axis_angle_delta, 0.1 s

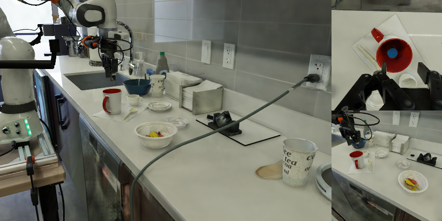R 376 -13 170, 1 3 -100, -2 100 3, 61. Camera -41 -1238 451, 47 82 -33, 87 -50 0

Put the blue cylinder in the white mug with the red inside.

position: 0.1 -0.7 0.2; rotation: -0.80 0.45 -0.39 2.3; gripper: 6.1
